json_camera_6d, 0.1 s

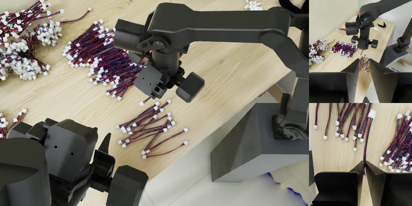R 28 -54 785, 3 35 94, -76 -60 25, 2. L -82 51 464, 29 -48 83, 93 35 -12, 18. Camera 796, 0 -34 -94
{"right": {"position": [0.028, -0.054, 0.785], "rotation": [-0.649, 0.718, -0.251, -0.760, -0.600, 0.248], "gripper": 0.002}, "left": {"position": [-0.082, 0.051, 0.464], "rotation": [0.232, -0.803, -0.548, 0.927, 0.353, -0.125], "gripper": 0.018}}

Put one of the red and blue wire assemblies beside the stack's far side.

{"right": {"position": [0.063, -0.081, 0.802], "rotation": [-0.675, 0.696, -0.243, -0.737, -0.625, 0.257], "gripper": 0.000}, "left": {"position": [-0.082, 0.051, 0.464], "rotation": [0.233, -0.804, -0.547, 0.927, 0.353, -0.125], "gripper": 0.019}}
